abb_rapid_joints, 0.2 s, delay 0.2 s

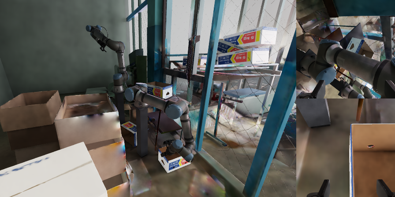R joints -156 -189 -65 134 -107 28, 79 -616 185, 9 57 -82, 99 -16 0, 71. L joints 31 -95 -53 -170 86 75, 5 593 1177, 47 -58 -66, 55 -40 74, 88. Camera -677 -1432 1173, 53 78 -34, 83 -56 0
T_ROB_R: MoveAbsJ [-156.4,-188.6,-65.1,134.1,-107.0,28.1], vmax, fine, tool0;
T_ROB_R: g_MoveTo 70.5;
T_ROB_L: MoveAbsJ [31.4,-95.3,-52.5,-169.7,85.8,74.7], vmax, fine, tool0;
T_ROB_L: g_MoveTo 87.6;

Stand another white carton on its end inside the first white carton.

T_ROB_R: MoveAbsJ [-155.4,-191.0,-63.9,135.7,-107.7,29.5], vmax, fine, tool0;
T_ROB_R: g_MoveTo 70.3;
